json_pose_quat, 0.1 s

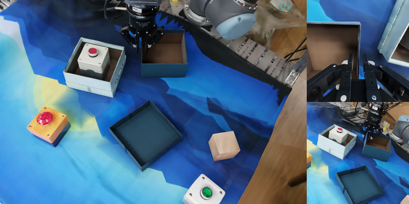R 319 -44 65, 0 0 -100, 64 -77 0, 23. Camera 791 313 743, -43 -27 -86, -60 80 5
{"arm": {"position": [0.319, -0.044, 0.065], "rotation": [0.002, -0.941, -0.340, 0.002], "gripper": 0.023}}

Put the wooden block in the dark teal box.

{"arm": {"position": [0.327, -0.018, 0.113], "rotation": [0.002, -0.939, -0.344, -0.002], "gripper": 0.064}}
